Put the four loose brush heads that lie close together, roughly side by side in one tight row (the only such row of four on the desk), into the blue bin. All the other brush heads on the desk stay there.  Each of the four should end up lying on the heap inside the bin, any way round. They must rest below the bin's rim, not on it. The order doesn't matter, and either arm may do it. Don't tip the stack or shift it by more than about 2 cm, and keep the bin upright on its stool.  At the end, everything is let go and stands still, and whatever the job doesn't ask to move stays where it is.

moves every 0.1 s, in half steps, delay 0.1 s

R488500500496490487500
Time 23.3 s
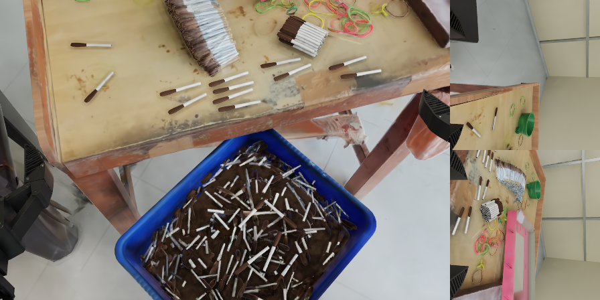C566 R568625337441526576579501561094e610648221 L429628309477528593597499524095e464657194

R475502502494480475500
R465494505494474469500
R457498504492474471500e582458613
R448496507494476471500e568450625
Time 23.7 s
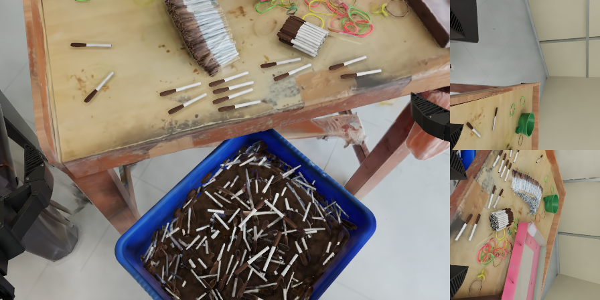C566 R561626337436543564567490574094e623642240 L429628309477528593597499524095e464657194

R448500509492476469500
R440500507492474469495
R436498511494476471495
R430500508494474471495
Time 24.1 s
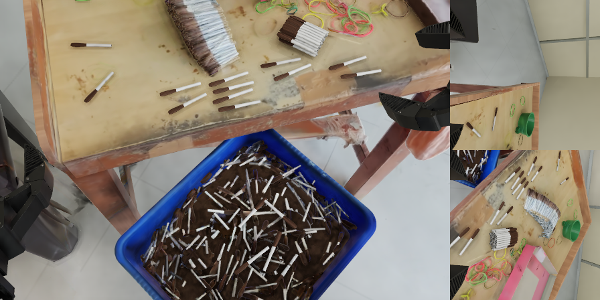C566 R551627337437559551552483584093e631631264 L429628309477528593597499524095e464657194

R435502515492476469500e513366631
R435504515492478469500
R435508515492478471500
R458504510497486481500
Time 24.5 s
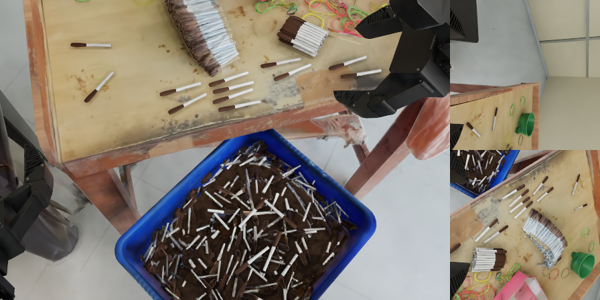C566 R534628339445576535530479593089e630606290 L429628309477528593597499524095e464657194

R458506508495486481500e464434555
R442514508492480475500e441418568
R458508508497486481500
R461510506497484479495
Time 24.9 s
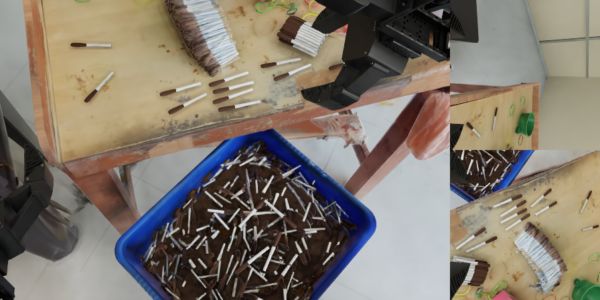C566 R526630340451583527518479596089e621594302 L429628309477528593597499524095e464657194

R447520506492478473495
R437526505492476471495
R444528508494476469500
R471518506497486481500e449440517
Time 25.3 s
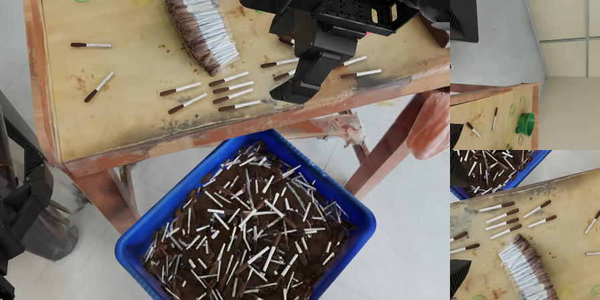C566 R513635341466593514496484599085e605582311 L429628309477528593597499524095e464657194

R479518507497488481500e454442511
R476522513495486477500
R475522504497486479500
R487520506497488481500
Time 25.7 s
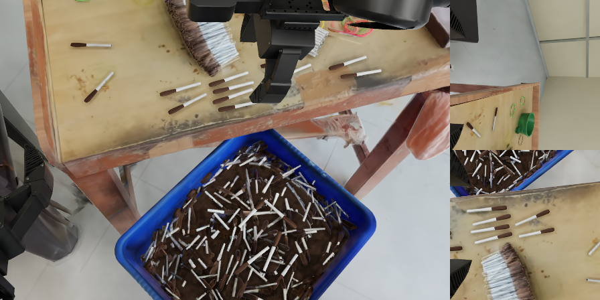C566 R509639342476597509485488598084e594572313 L429628309477528593597499524095e464657194

R487518504496488483500
R489516506496490485500
R491514505496492487500e462470496
R497508506499494492500e476474497
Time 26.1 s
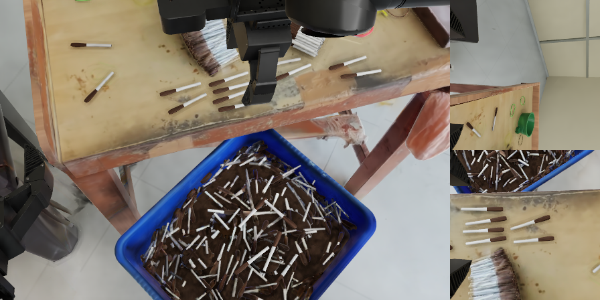C566 R506642342487599504476493597084e586567314 L429628309477528593597499524095e464657194

R499504506501494492500
R497508504497492490500
R496510501498490488500
R497510506498492488500
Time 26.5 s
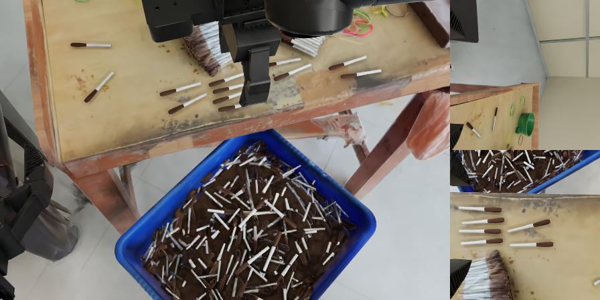C566 R505644342494600501469497595084e579563313 L429628309477528593597499524095e464657194

R495508503498492488500
R499506504499496492500
hold
hold
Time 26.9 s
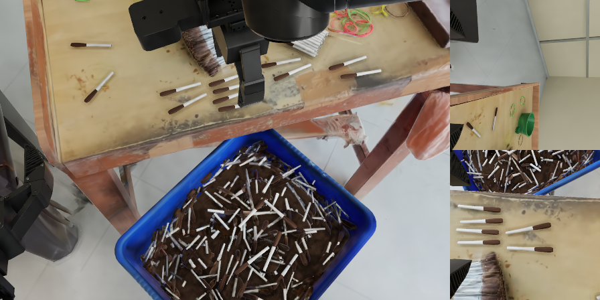C566 R504645342500600500466500594084e575562313 L429628309477528593597499524095e464657194

hold
hold
R505502497500502500480
R509508493500502500480
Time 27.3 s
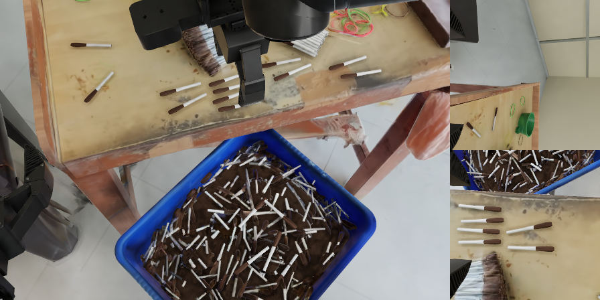C566 R505645343500600500466500594083e575562313 L429628309477528593597499524095e464657194

R514516490500504500468
R516524488498504500477
R512524490498504500470
R509520491500504500479
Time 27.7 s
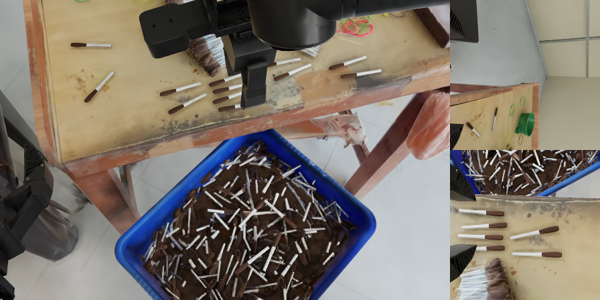C566 R507649341500600500469500595050e577564313 L429628309477528593597499524095e464657194

R503516494500502500487
R501514496498500502495
R500512498
R500508500
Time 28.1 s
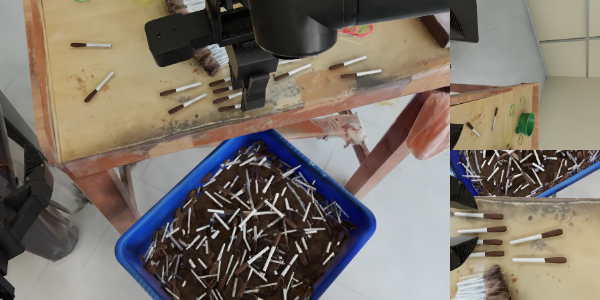C566 R508652340500600500470500595033e578566314 L429628309477528593597499524095e464657194

R500506500500500500492
R500504500500500500492
R500504498500500500480
R500504498500500500483
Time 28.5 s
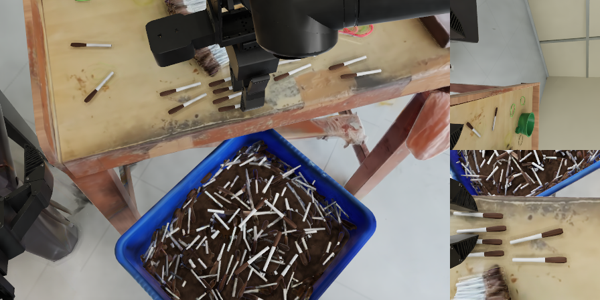C566 R508652341500600500470500595024e578567314 L429628309477528593597499524095e464657194

R500502498500500500477
R500502500500500500484
R502502500500500500492
R502502498500500498492
